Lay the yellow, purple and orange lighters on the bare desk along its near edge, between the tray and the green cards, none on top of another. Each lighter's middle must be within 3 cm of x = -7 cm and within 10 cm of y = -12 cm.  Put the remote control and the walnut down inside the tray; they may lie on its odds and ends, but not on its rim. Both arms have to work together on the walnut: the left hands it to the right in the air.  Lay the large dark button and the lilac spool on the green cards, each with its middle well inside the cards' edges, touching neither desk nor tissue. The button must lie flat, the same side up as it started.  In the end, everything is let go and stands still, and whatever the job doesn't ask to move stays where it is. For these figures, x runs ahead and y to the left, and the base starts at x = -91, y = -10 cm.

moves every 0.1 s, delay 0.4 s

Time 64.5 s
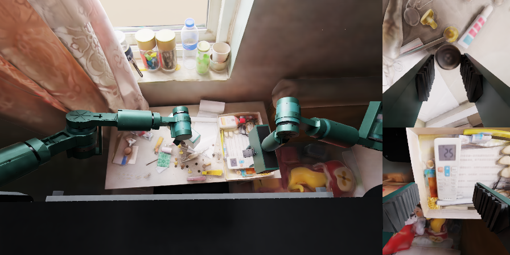C568 R560686291498600500493500600065e628622290 L491708317500600500424500565031e427609298 E500568

L495490495500497500490
L491480491500494500490
L478487481500486501490
L467497469500478500490
L462501466499477500490
L461502465499477501490
L466504469500479501490
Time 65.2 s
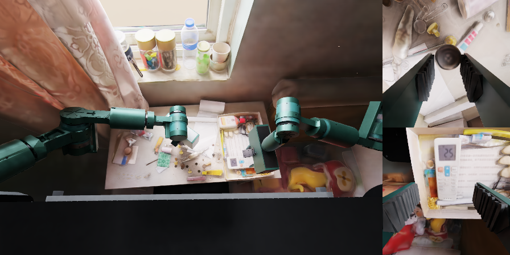C568 R560686291498600500493500600065e628622290 L485702310500600500414500550031e417613298 E500568

L469508471500481500490
L483514484500490500490
L495520495
L500515500
L500510500
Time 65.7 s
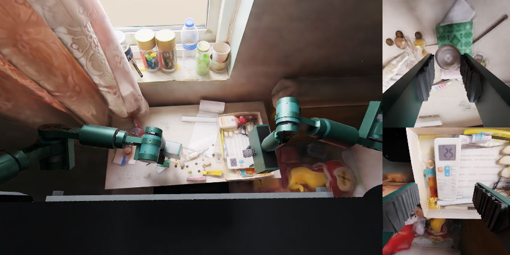C568 R560686291498600500493500600065e628622290 L468704294499600500401499515031e402621292 E500568

L500505500500500500514
L500501499500500500508
hold
hold
hold
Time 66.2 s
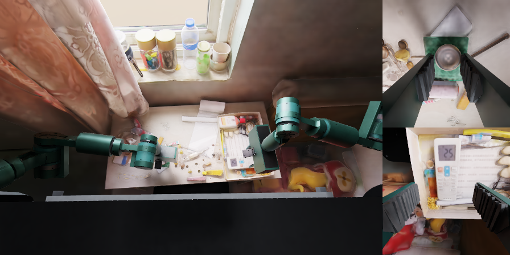C568 R560686291499600500493500600065e628622290 L467710293499600499401499512038e399624288 E500568

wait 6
L500489501
L500476501
L496476516500504500492
L493479531500509500492
L490488541500511500500
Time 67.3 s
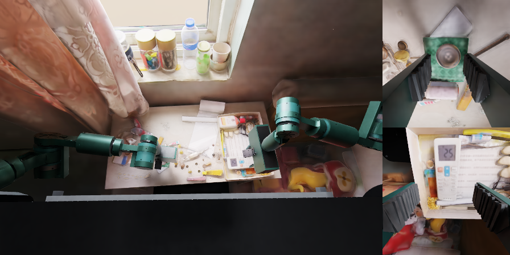C568 R560686291499600500493500600065e628622290 L466707293499600500401499513038e398623291 E500568

L490497547500512499500
L492502539500510500500
L494504531500508500500
L497510517500504500500
L499516505
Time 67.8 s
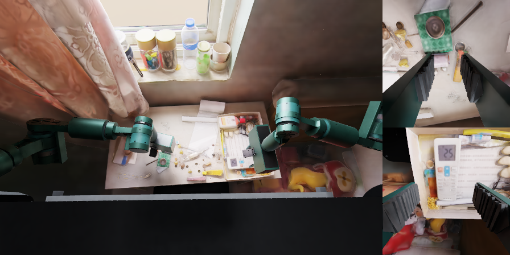C568 R560686291499600500493500600065e628622290 L463700309499600499405500530031e396618298 E500568

L500510500
L500502500
hold
hold
L500509497
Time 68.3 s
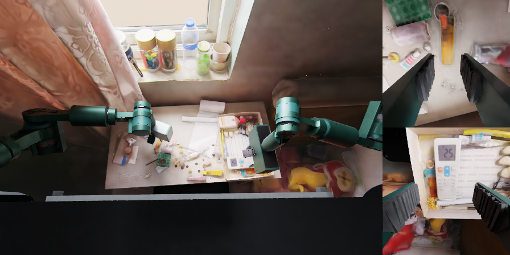C568 R560686291499600500493500600065e628622290 L461704318499600499406499535031e395615302 E500568

L500517495
L500517496
L500514498
L500510499
L500507500
L501503500500500499484
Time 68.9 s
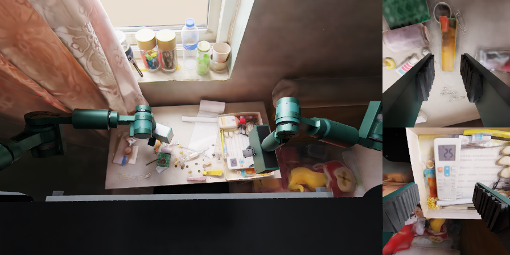C568 R560686291499600500493500600065e628622290 L461709316499600499407500535031e396616300 E500568

L500501500500500499484
L500501500500500500492
L500500500500500500495
L500500500500500500495
L500500500500500500495
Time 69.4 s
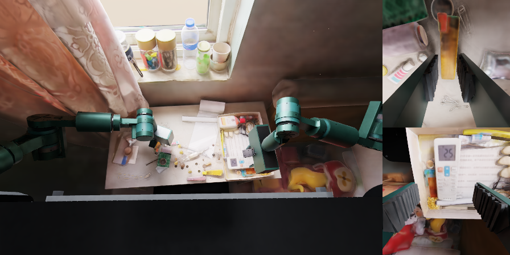C568 R560686291499600500493500600065e628622290 L461712316500600499407500535019e397617299 E500568

L500494500500500500505
L500487500
L500486500
L500487501
L499493501
hold
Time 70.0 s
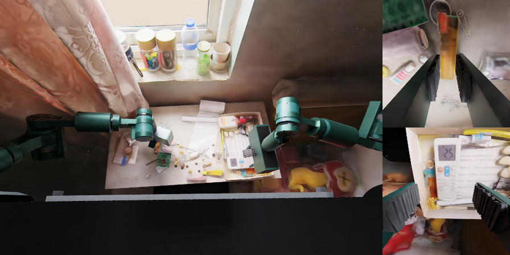C568 R560686291499600500493500600065e628622290 L461710315499600499407500536019e396617299 E500568

hold
hold
hold
L502494496500494500500
L505488491500488500500
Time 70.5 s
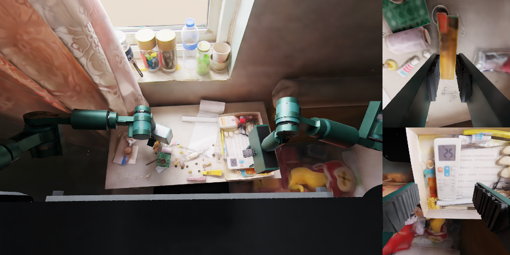C568 R560686291499600500493500600065e628622290 L461707316499600499407500536019e395617300 E500568

L508493485501478500500
L509499480500470500500
L510500478499469500500
L511500478500469500500
L511501478500469500500
L510501478500469500500
L511501478500469500500
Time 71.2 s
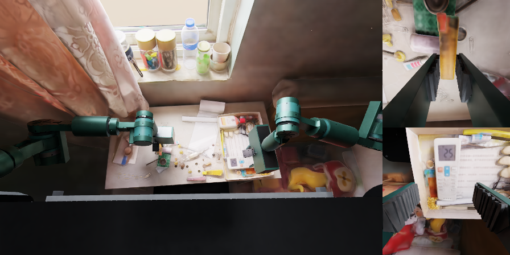C568 R560686291499600500493500600065e628622290 L465704307499600500401499485019e398621292 E500568

L511501477500469500500
L511500477500469500500
L511500477500469500500
L511500477500468499500
L511501477499468499500
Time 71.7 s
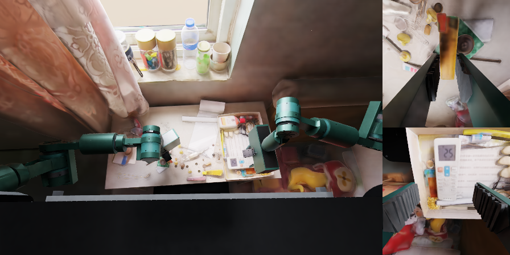C568 R560686291499600500493500600065e628622290 L471703296500600500424500435019e404627281 E500568

L510501478499469500500
L511500478500469500500
L510504479500472500500
L509507482500474500500e508501486
L505515489500486500500e502500499
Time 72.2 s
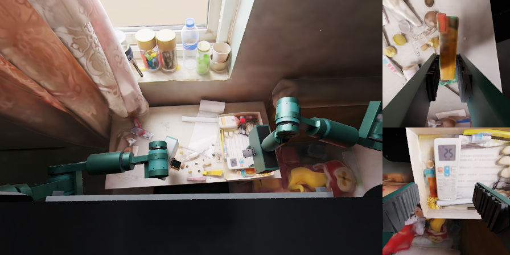C568 R560686291499600500493500600065e628622290 L477704285500600500477500403019e410631266 E500568

L501522497
L500517500
L500511500
L500505500500500500514
L501501500500500500507e498500506
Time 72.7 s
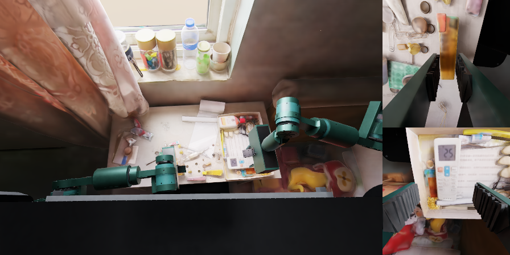C568 R560686291499600500493500600065e628622290 L480710278500600500513500401019e414631258 E500568

Le499500506
hold
hold
hold
hold
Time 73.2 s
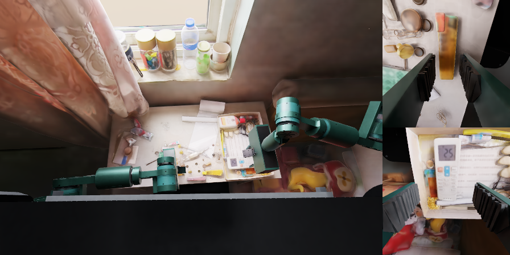C568 R560686291499600500493500600065e628622290 L480713278499600500513500401026e414631259 E500568

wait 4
L500486500
L499473500
L497469506500495500532
L496468512500489500532
L494481518500479500523e498499511
L493494522500471500512e497500510
L490499526500470500500
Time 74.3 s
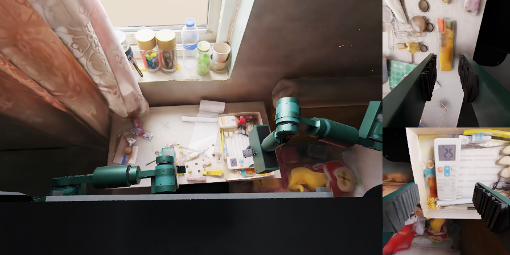C568 R560686291499600500493500600065e628622290 L480703278500600500515500401035e413631261 E500568

L491500526500469500500
L491500526500469500500
L491500525500470499500e498499509
L491500525500469500500e497499512
L491500527499469500500
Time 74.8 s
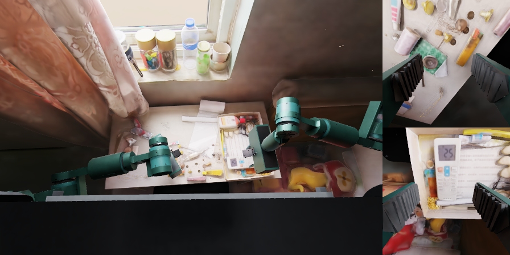C568 R560686291499600500493500600065e628622290 L476698291500600500562500422058e413631264 E500568

L492502522500473500500
L494504517500477500500
L497511510500488500500e496499509
L499517505e492499511
L499510503
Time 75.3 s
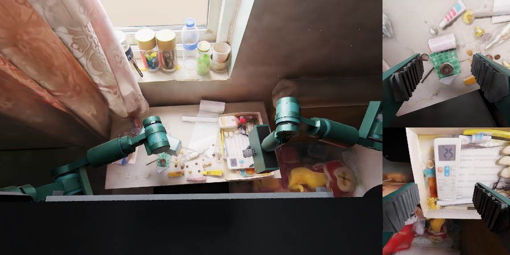C568 R560686291499600500493500600065e628622290 L471698304500600500595500469058e413630267 E500568

L499503501
hold
hold
L502507499500498500500
L504515498500496500500
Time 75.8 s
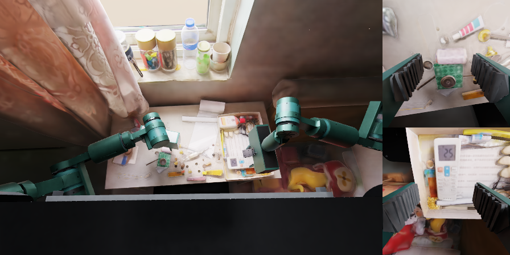C568 R560686291499600500493500600065e628622290 L470703307500600500598500480058e412630269 E500568

L502517498
L501515499
L500512500e495499509
L500509500e494499511
L499505501500501500485
L500501501500500500485
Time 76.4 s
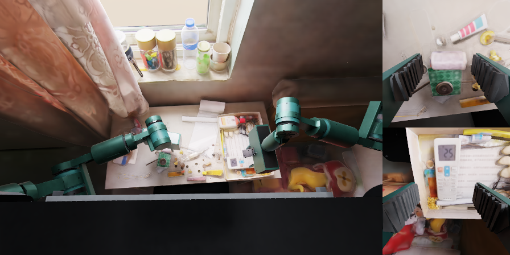C568 R560686291499600500493500600065e628622290 L471710307500600500599500483058e412630270 E500568

L500500500500500500492
L500500500500500500495
L500501500500500500495
L500501499500500500495
L500493500500500500505
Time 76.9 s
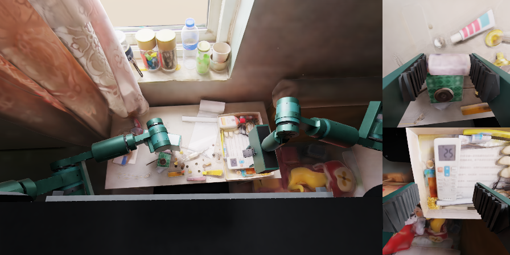C568 R560686291499600500493500600065e628622290 L471711307500600500599500483049e411629271 E500568

L500487500
L500487500
L499487501
L500493500
Le497499506
Le496499506
hold
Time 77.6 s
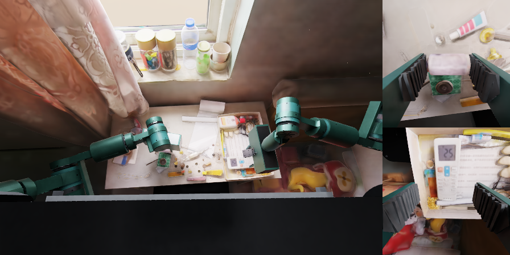C568 R560686291499600500493500600065e628622290 L471706307499600500598501482049e411629272 E500568

hold
hold
L495499489500497500500
L491499477500494500500
L493506481500496500500
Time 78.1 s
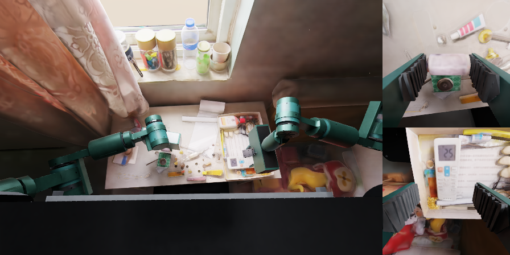C568 R560686291499600500493500600065e628622290 L471705306500600500599500484049e409630272 E500568

L496512490
L498512496
L499510499e497499506
L500505500500500500514e497499507
L500501500500500500509
hold
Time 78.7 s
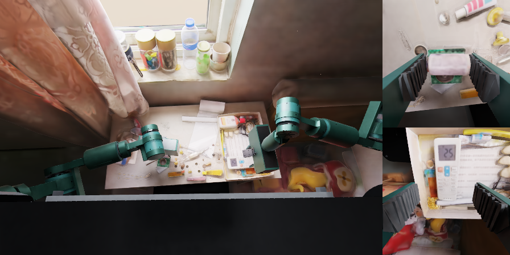C568 R560686291499600500493500600065e628622290 L468708300500600500599500488049e407631268 E500568

hold
hold
hold
hold
hold
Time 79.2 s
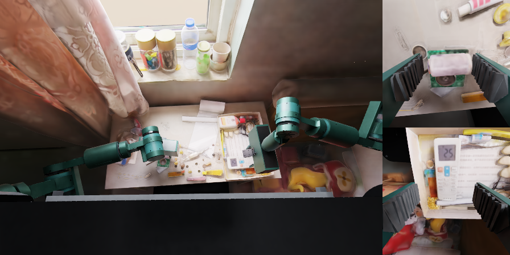C568 R560686291499600500493500600065e628622290 L468709300500600501599500489058e406631269 E500568

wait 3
L500486501
L500471501
L486467502499498500490
L471468504499497500490
L457483507500496500495
L449497507500495500500
L446501507500495501500
L445502508500495501500
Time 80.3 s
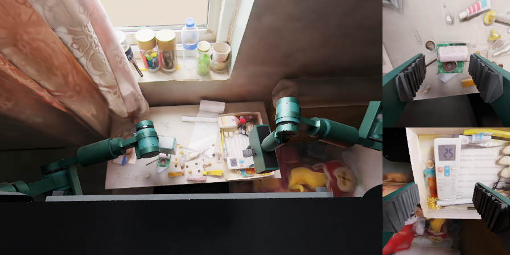C568 R560686291499600500493500600065e628622290 L462696301500600500599500490049e400631269 E500568

L447501508500496500500
L449501507500496500500
L465508504500497501500
L480515502500498501500
L492518501
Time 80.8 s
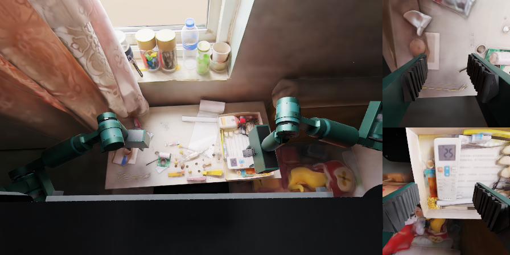C568 R560686291499600500493500600065e628622290 L434695305500600500600500499048e381632266 E500568

L498520500
L500512500e503502494
L500503500e503502495
hold
hold
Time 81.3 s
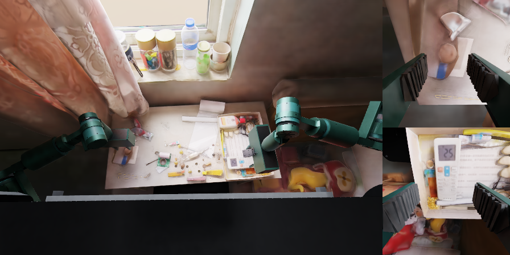C568 R560686291499600500493500600065e628622290 L424702306500600500600500503048e370631263 E500568

hold
L500508498
L500515496
L500516497
L500515499
L500512499
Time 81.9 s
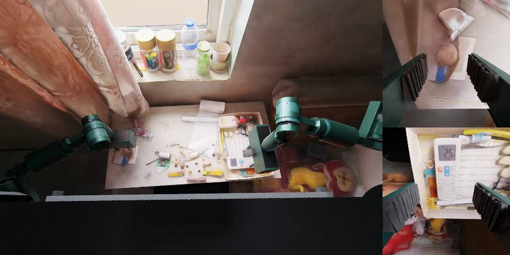C568 R560686291499600500493500600065e628622290 L424705305499600500600501503048e371631261 E500568

L500509500
L501504500500500499480
L501501500500500499480
L500501500500500500489
L500500500500500500495
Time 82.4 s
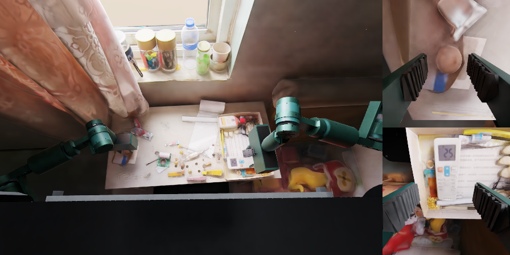C568 R560686291499600500493500600065e628622290 L424711305500600500600500503048e371632260 E500568

L500500500500500500495
L500500500500500500495
L500494500500500500505
L500487500
L500486500
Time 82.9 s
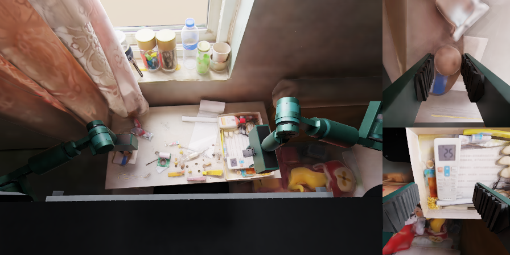C568 R560686291499600500493500600065e628622290 L424711305500600500600500503032e371632260 E500568

L500487500
L500493501
hold
hold
hold
hold
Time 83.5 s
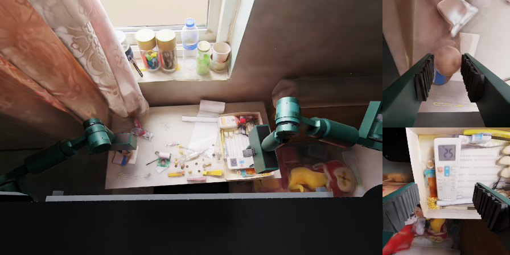C568 R560686291499600500493500600065e629622290 L424706304500600500600500502032e371631260 E500568

R490497501500501508492 L505486500500500495500
R480493503500501516492 L510472500500500490500
R474489505500501522500 L520463499500500485500
R470487505499501527500 L527457498500500481500
R470487505499501528500e542485489 L535461497500500475500
R470487505499501528500e537485488 L541468496500500470500
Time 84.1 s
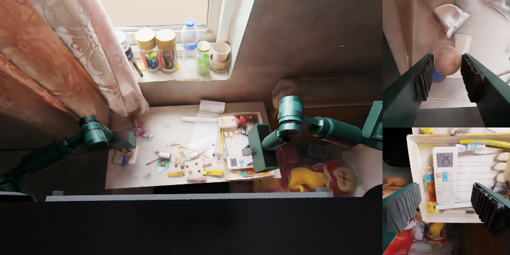C568 R555684292487599500493499600059e634620288 L427700305507600500600493502032e369631259 E500568

R469486505499501528500 L546475495500500469500
R469486505499501528500 L550479494500500468500e501502470
R469486505499501528500 L553479494500499468500e508504472
R470486505498502526500 L552480494499499468500
R482491503498502516500 L529490496500500482500
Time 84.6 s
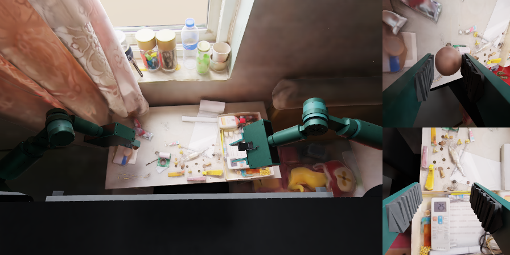C568 R534675295433574499495497600058e651615282 L450679304559580501580441501032e364630250 E500568

R485494502497501513500 L529489497499499482500
R485493503499501513500 L523491498500500486500
R479490504498502519500 L529488497499499483500
R471486504498501526500 L545482495500500473500
R467483504496502529500 L550479495499500469500
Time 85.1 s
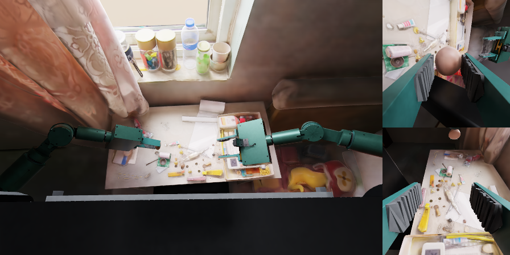C568 R523669296411546498495496600058e652617274 L470671302588548502548412500032e368632242 E500568

R473486504498502523500 L539482497499499476500
R480488505498501518500 L529486499499499483500
R490493502499500509500 L514494499500500491500
R497498501 L504498500
hold
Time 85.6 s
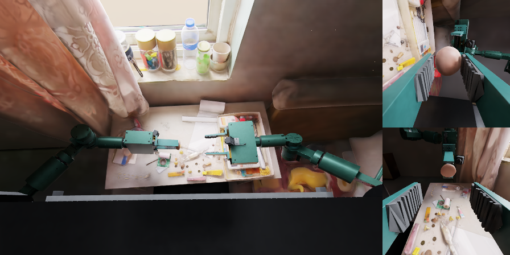C568 R509662298400504499499499600058e635630257 L492663299600505502505400500032e381635241 E500568

hold
hold
R491501500
R481502500
R478501500
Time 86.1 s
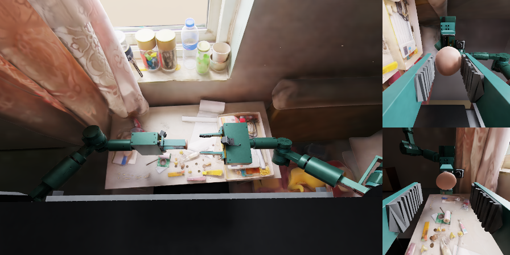C568 R507661299400499499499500600058e627633255 L494662299600500502500400500032e387635242 E500568

R480500500
R482500500
R483500500
R487500499
R491500500
R495500500500500500471
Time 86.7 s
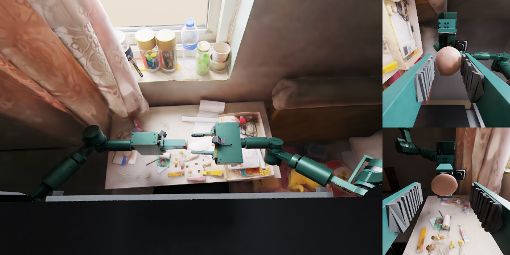C568 R498662299400499500500500600058e621634256 L494662299600500502500400500032e387635242 E500568

R498499500500500500471
R500500500500500500480
R500501500500500500491
R500500500500500500491
R500500500500500500491
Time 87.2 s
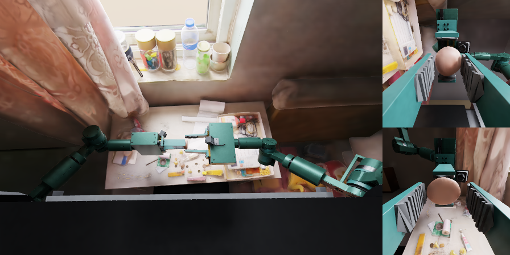C568 R493662299400499500500500600038e617635256 L494662299600500502500400500032e387635242 E500568

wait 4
L500500500500500500518
L500500500500500500518
L500501500500500500511
L500500500
hold
